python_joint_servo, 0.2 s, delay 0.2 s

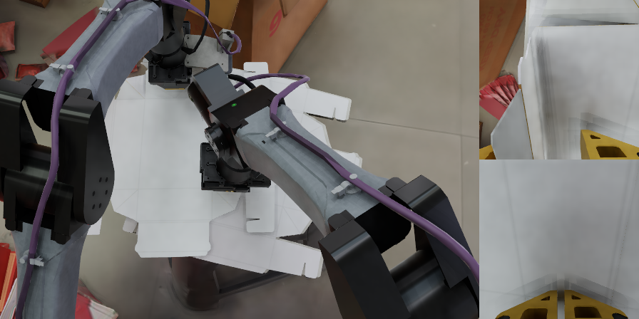R joints 38 126 91 -51 -8 31, 325 49 16, -3 15 -99, 11 -98 -16, 0. L joints -9 141 120 -58 -3 75, 517 160 28, 19 3 -98, -98 -11 -19, 24. Camera 118 7 700, 34 4 -94, 10 -99 0
right.servo_j([0.656, 2.203, 1.594, -0.891, -0.143, 0.546])
right.gripper.move(0.000)
left.servo_j([-0.155, 2.469, 2.099, -1.011, -0.060, 1.313])
left.gripper.move(0.024)

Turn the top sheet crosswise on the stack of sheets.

right.servo_j([0.660, 2.217, 1.586, -0.847, -0.173, 0.553])
left.servo_j([-0.171, 2.313, 1.844, -0.680, -0.126, 1.302])
left.gripper.move(0.059)
